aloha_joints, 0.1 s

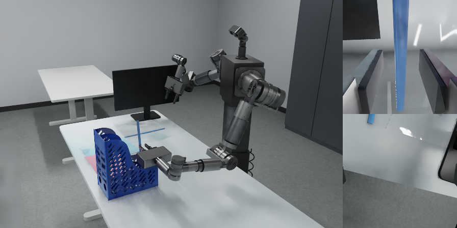R joints 145 -48 -104 -119 66 133 1, 377 -414 198, 31 1 -95, 61 -76 20, 80. L joints -112 -84 68 -78 -90 86 -100, 596 329 187, 43 -90 8, 90 43 0, 27. Camera 615 1835 913, -10 -93 -34, -99 11 0
[-1.955, -1.474, 1.195, -1.358, -1.579, 1.503, -1.742, 0.33, 2.537, -0.846, -1.810, -2.076, 1.151, 2.329, 0.019, 1.00]

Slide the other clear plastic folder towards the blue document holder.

[-1.955, -1.474, 1.195, -1.358, -1.579, 1.503, -1.742, 0.32, 2.530, -0.840, -1.809, -2.077, 1.151, 2.324, 0.015, 1.00]
